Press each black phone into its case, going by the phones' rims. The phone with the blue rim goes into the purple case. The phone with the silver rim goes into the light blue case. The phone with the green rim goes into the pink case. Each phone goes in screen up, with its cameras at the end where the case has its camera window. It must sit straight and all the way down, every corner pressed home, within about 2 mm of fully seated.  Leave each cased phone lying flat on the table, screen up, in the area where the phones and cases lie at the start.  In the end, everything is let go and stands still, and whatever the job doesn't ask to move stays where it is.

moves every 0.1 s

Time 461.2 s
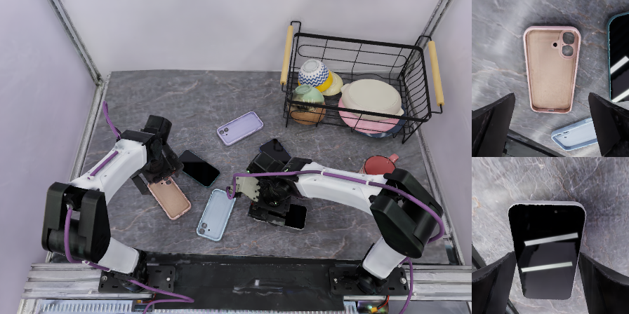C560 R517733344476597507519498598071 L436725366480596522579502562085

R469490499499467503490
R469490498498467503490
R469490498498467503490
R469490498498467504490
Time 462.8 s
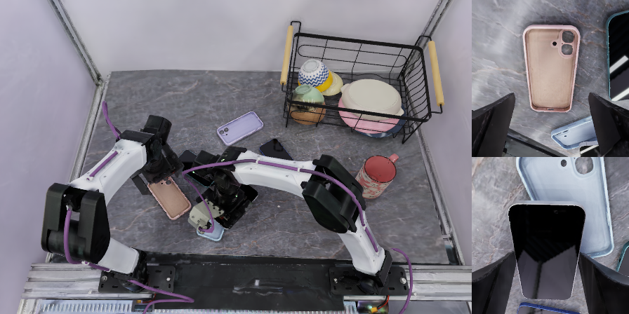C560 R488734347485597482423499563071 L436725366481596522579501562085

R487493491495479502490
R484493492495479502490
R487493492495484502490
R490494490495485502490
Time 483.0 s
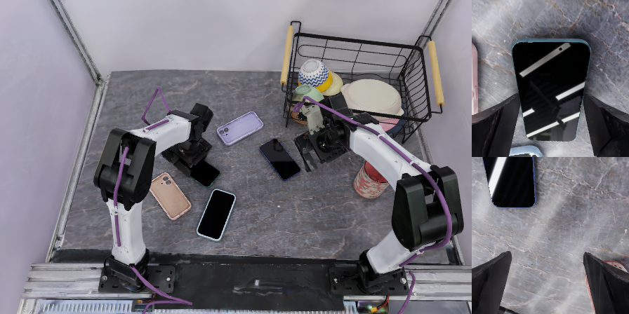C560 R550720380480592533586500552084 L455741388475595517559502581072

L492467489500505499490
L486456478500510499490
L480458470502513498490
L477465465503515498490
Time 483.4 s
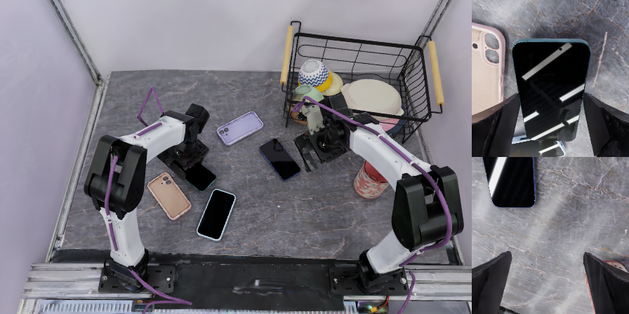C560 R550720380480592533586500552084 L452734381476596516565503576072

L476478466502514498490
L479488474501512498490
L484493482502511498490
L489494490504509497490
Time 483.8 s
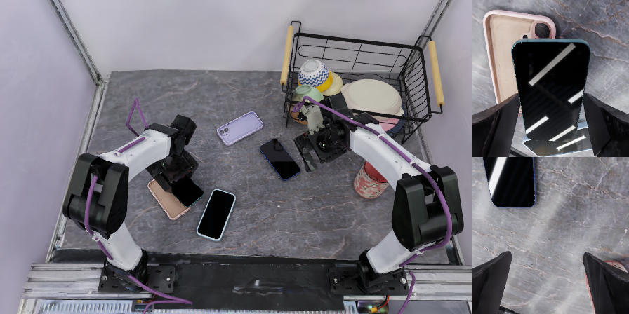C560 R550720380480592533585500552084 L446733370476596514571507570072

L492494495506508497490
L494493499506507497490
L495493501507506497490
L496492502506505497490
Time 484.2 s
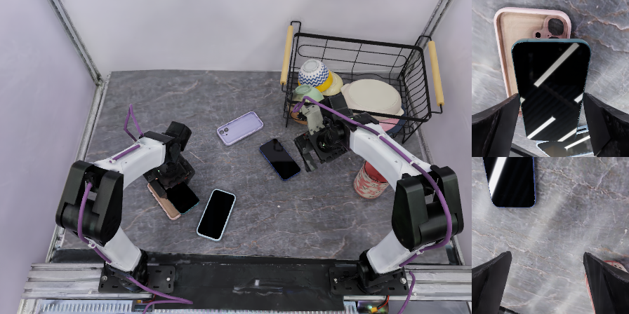C560 R550720380480592533585500552084 L443734366478596515576507565072

L496493502506504497490
L496492502506504497490
L496493502506504497490
L497492504506503497490
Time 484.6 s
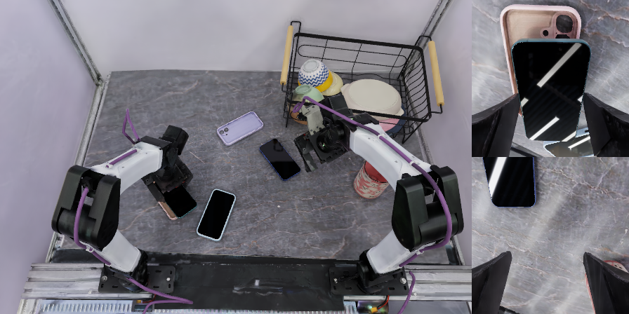C560 R550720380480592533585500552084 L442735363479596516577507563072

L499491507506503497490
L500490509506502498490
L500490509506502498490
L500490508506501498490
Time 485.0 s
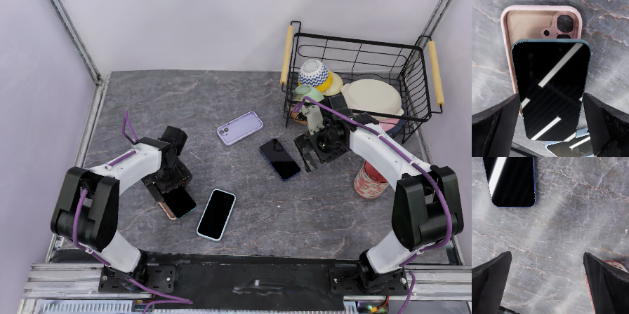C560 R550720380480592533585500552084 L442735363480596517578506562072

L500490508506501498490
L500491507505501498490
L500495505503501499490
L500499502
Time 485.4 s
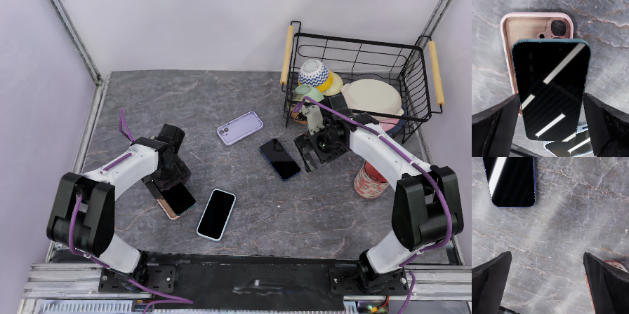C560 R550720380480592533585500552084 L442733365481596521579502562072

hold
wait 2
L495502500
L491504500
L488505500
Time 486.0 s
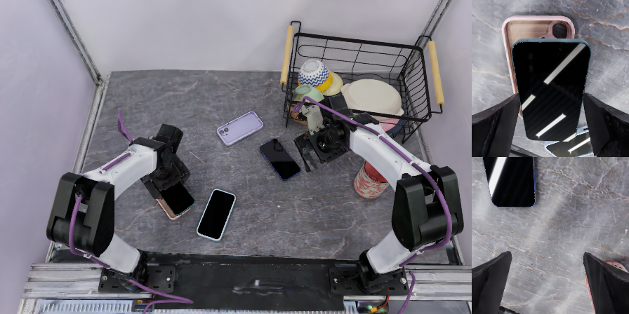C560 R550720380480592533585500552084 L441733365481596522579501562072

L491503500
L494503501
L495504501
L494506501
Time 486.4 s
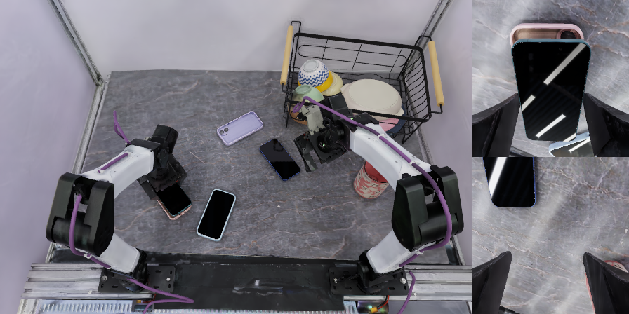C560 R550720380480592533585500552084 L438734365481596521579502562072

L493506500
L495505501
L498503502
L500501501
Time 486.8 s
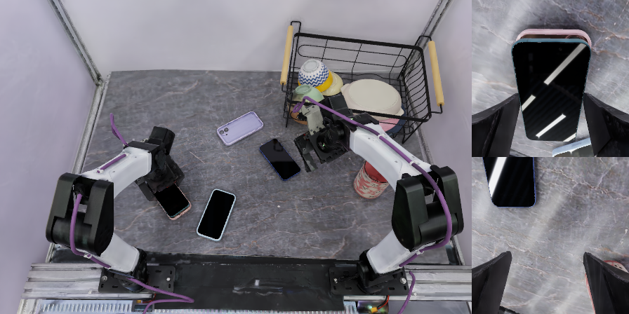C560 R550720380480592533585500552084 L436736365481596521579502562072

L500501501
hold
hold
L500503500
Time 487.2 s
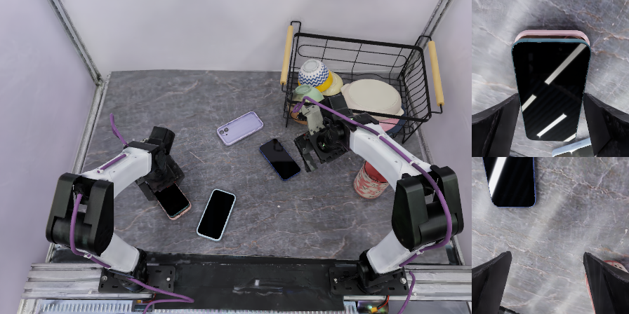C560 R550720380480592533585500552084 L436736365481596522579502561072

L500505500
L500506500
L500507499
L500506500500499500514
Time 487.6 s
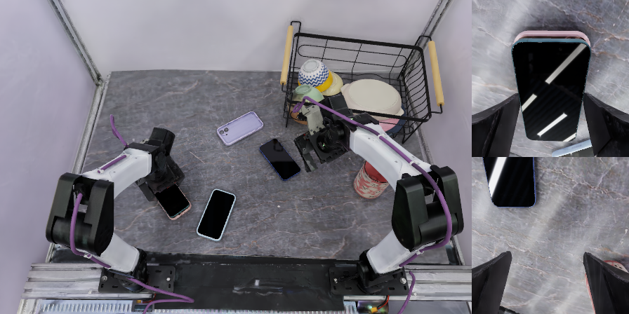C560 R550720380480592533585500552084 L436737365482596522579501561072

L500505500499499500509
L500503500499499500507
L500503499
L500503499
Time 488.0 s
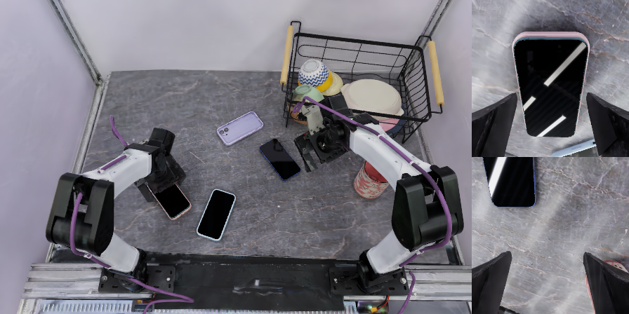C560 R550720380480592533585500552084 L436737366482596523579501561080

L500503499
L500503499
L500502499
hold
L500494500
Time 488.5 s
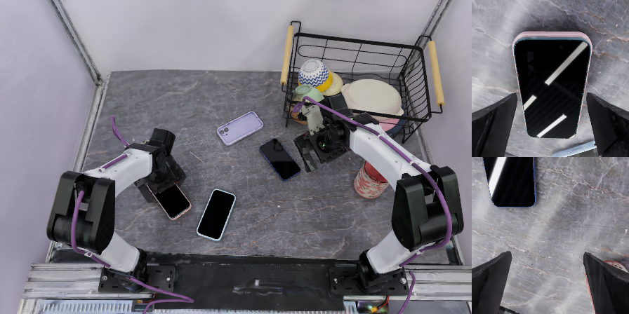C560 R550720380480592533585500552084 L436738365481596521579502561080

L500488500
L500483500
L500478502
L501478500501500500489
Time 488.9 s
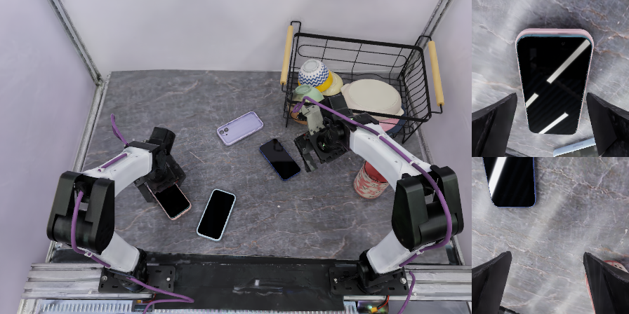C560 R550720380480592533585500552084 L436736365481596520579503561078

L503480499502500500489
L504486497502500500460
L506491497502500499467
L505498499503499499477
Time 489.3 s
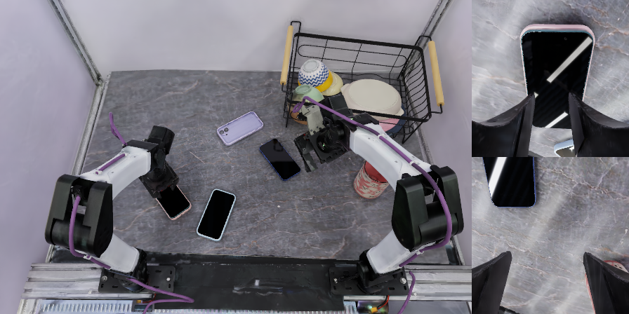C560 R550720380480592533585500552084 L436735364481596519579503562038

L504503499
L504505499
L504507499
L504506500
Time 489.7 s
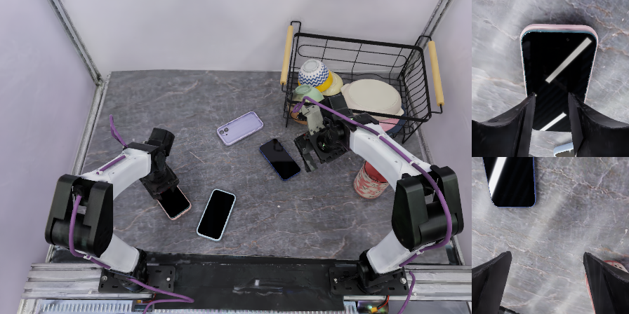C560 R550720380480592533585500552084 L436736364481596520578502563037

L504506501
L504508500
L504510499
L504510498
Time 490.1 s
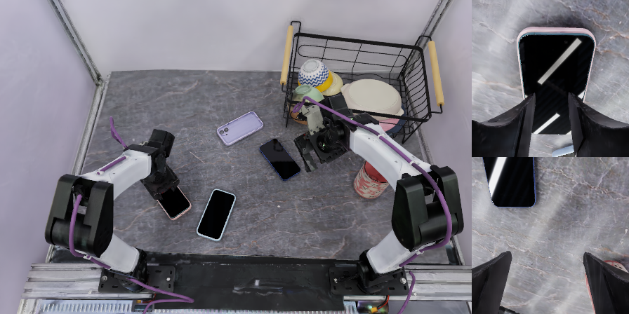C560 R550720380480592533585500552084 L436737364482596522578501563037

L504509498
L504508498
L504507498
L503504498
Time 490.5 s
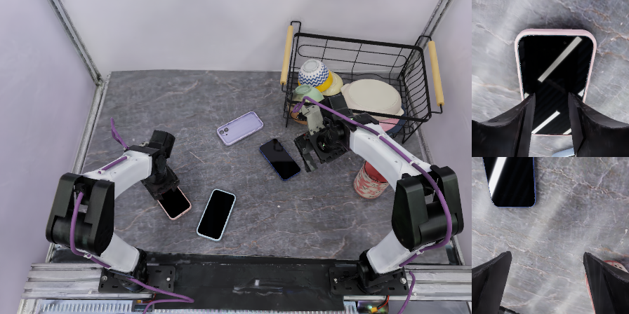C560 R550720380480592533585500552084 L436738364482596522578501563037

L503504497
L502504497
L502504496
L501504496
L501504496
L502504496
L501504496
L501504496
L501504496
L501497496
L501489496
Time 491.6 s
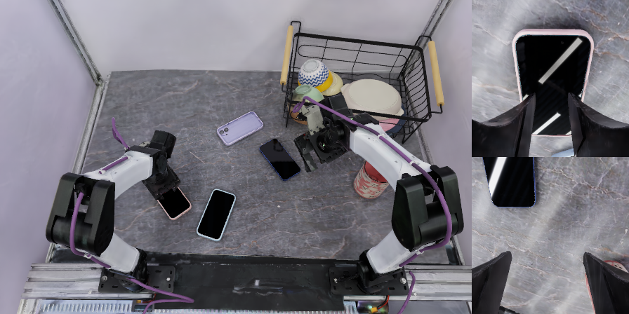C560 R550720380480592533585500552084 L437738365481596523578500562037

L503475498499503501512
L504461499499505501512
L512458511502513502521
L519459525506519502513
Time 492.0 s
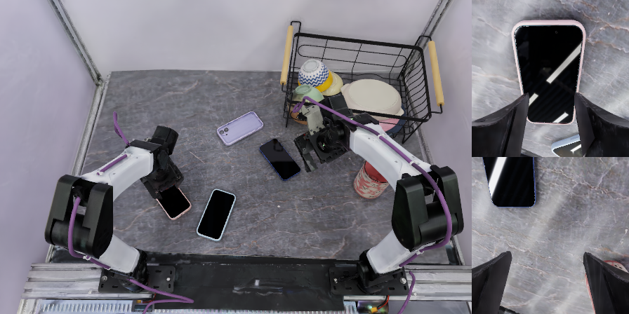C560 R550720380480592533585500552084 L439733366482596523581501559056

L524470531507526503521
L525479532506529504513
L525486535506530505521
L526487539508530504513
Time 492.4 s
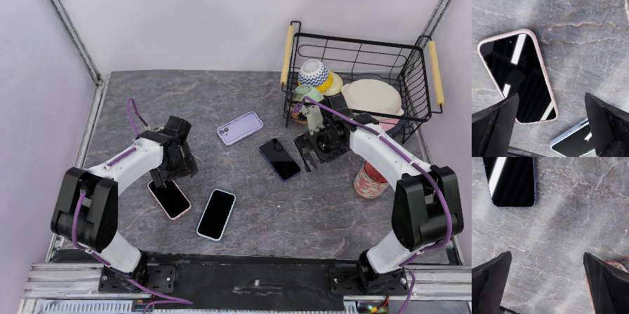C560 R550720380480592533585500552084 L446730372486595529592502540076

L529485544510531502509
L531484546511531501500
L533484547512532500500
L534484547512532499500
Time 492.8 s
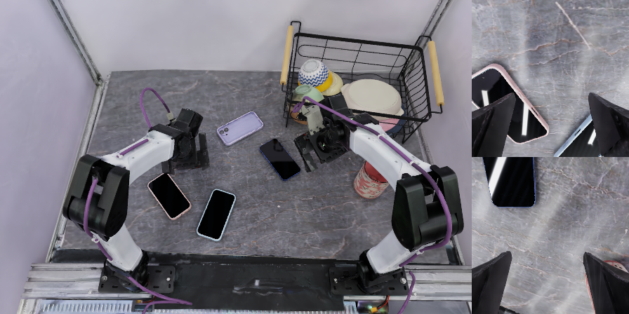C560 R550720380480592533585500552084 L455730382494593537599502512084

L535483547512533499500
L535482549513533498500
L537481549513533497500
L537481548513533496500
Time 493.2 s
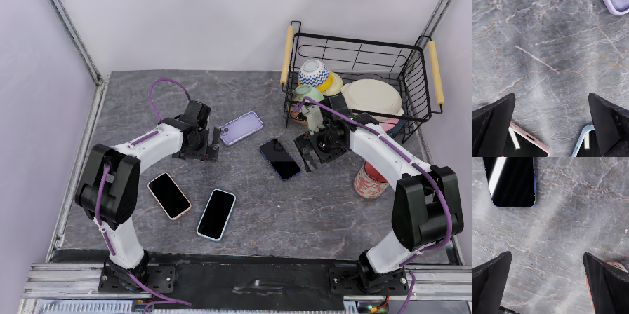C560 R550720380480592533585500552084 L462730392504590542599501488084

L538481548513533496500
L538480547513533495500
L539480547513534495500
L540479546513534494500
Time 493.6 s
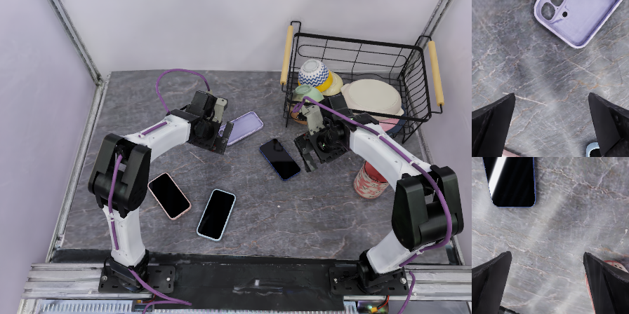C560 R550720380480592533585500552084 L472731403521587545591500458084

L539479546513534493500
L538479544512533493500
L528479535510526494500
L525479531510524494500
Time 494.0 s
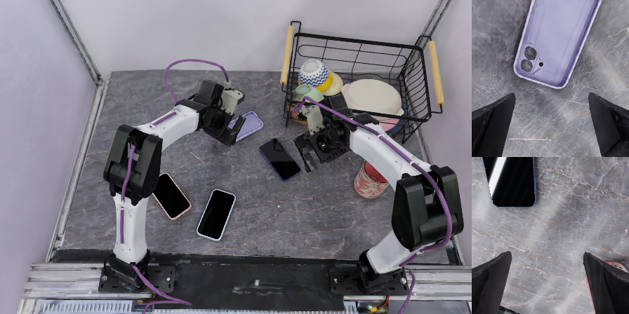C560 R550720380480592533585500552084 L482730413535584542578499438084

L521480526508521494500
L520480526508520494500
L515482523506517495500
L511483519505515496500
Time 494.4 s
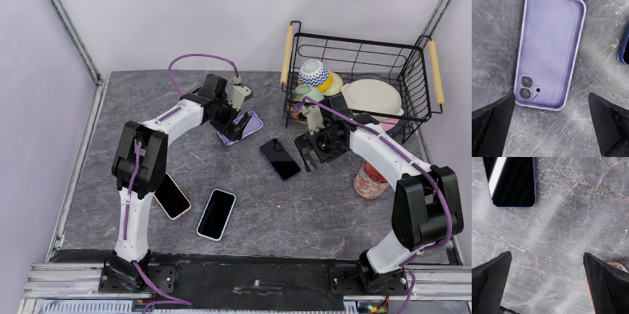C560 R550720380480592533585500552084 L488730418545580539567499426084

L508483517505513496500
L506483516505511496500
L505483515504510496500
L505483515504510496500
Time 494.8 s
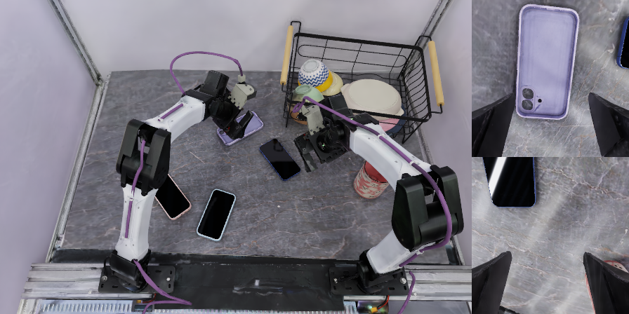C560 R550720380480592533585500552084 L491730421550579536560498420084

L505483516504510496500
L504483515504509496500
L502484512504507497500
L500483510504505497500
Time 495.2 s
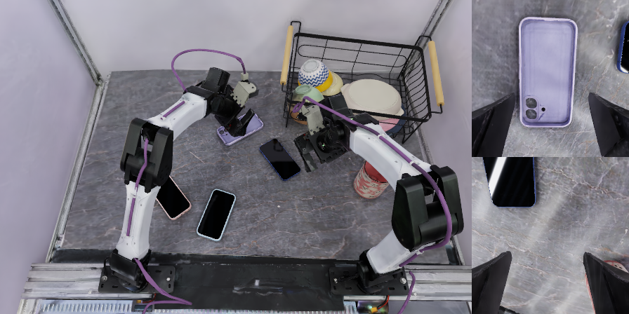C560 R550720380480592533585500552084 L493730423553578533555498417084

L499483508504504497500
L499483509504503497500
L498483509504503497500
L498483509504503497500
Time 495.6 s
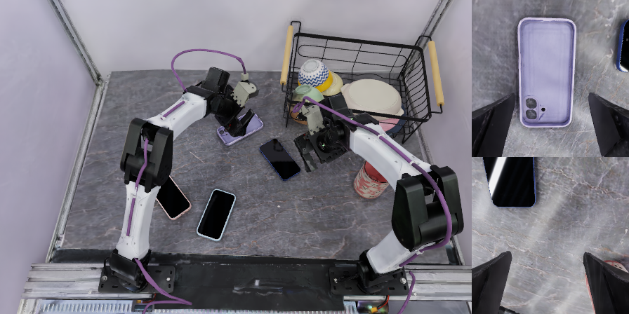C560 R550720380480592533585500552084 L493729423554578533554498416084

L498484508503503497500
L499486506503502498500
L501491502
L502497499
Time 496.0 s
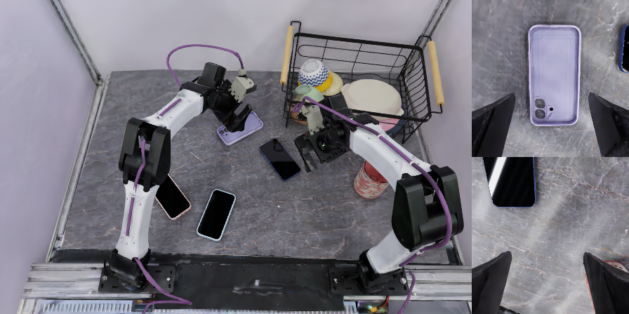C560 R550720380480592533585500552084 L492726425556576534553499415084

L502498498
L502498499
L502498500
L502498500
L501497500
L501497500
L500498500
L500498501
L499498501
L500498501
L502508500
L504516499500498500500
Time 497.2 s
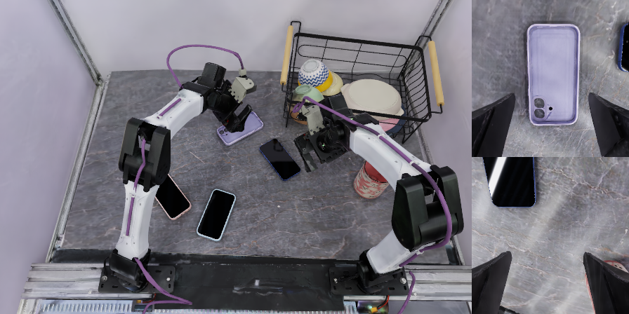C560 R550720380480592533585500552084 L492726425556576534552499415084

L504518499
L503525498
L502529496
L502530496
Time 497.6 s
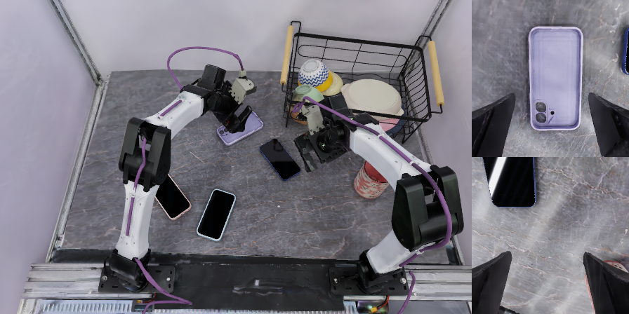C560 R550720380480592533585500552084 L492728426557574535553500415084

L502530496
L502527496
L502526496498498501500
L501526495497498502500
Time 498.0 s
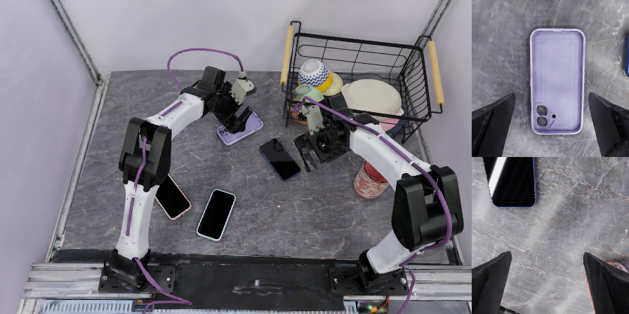C560 R550720380480592533585500552084 L493729426557573537553501415084

L501526493496498502500
L501527494496498502500
L501530493496498502500
L500531494496499502500
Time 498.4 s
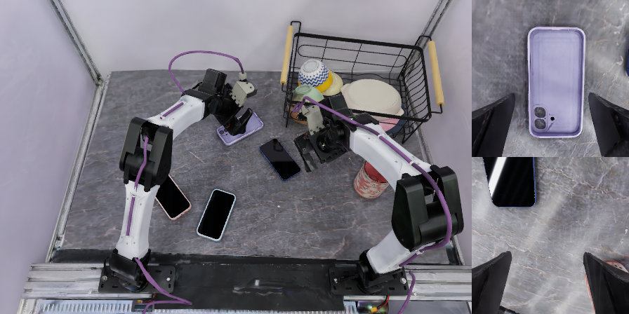C560 R550720380480592533585500552084 L493731426557574537553501415084

L499530495496499502500
L499525496497499502500
L499521496
L499518496
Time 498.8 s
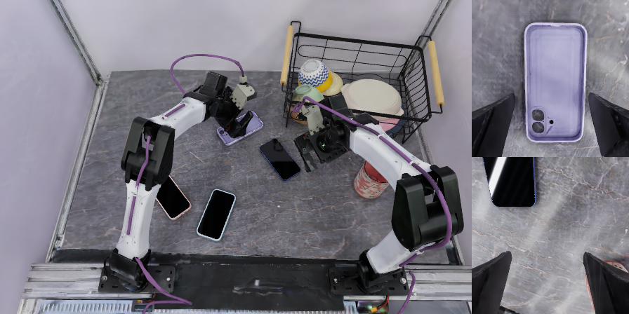C560 R550720380480592533585500552084 L493734426556574536553501415084

L499517496
L499518495
L499517495
L499512496
